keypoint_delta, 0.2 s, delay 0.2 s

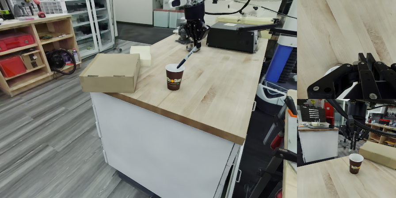R 206 223 743, 25 96 11, 52 -4 -85, 9. Camera 434, -1 56 83, 100 2 0

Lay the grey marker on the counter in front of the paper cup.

R556550470453509465447510482
